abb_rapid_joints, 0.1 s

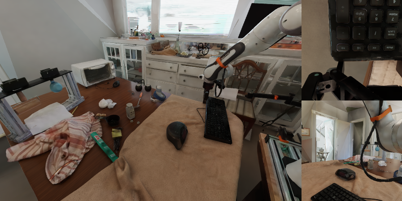R joints -45 39 4 -106 -4 145 -49, 476 -415 17, 0 2 -100, -17 98 2, 84. Camera 396 524 544, 45 -72 -53, -85 -53 0
MoveAbsJ [-45.0,38.5,3.5,-106.5,-3.7,144.6,-49.5], vmax, fine, tool0;
g_MoveTo 84.1;

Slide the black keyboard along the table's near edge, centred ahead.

MoveAbsJ [-46.1,35.1,1.6,-113.0,-3.0,148.2,-46.8], vmax, fine, tool0;
g_MoveTo 84.2;
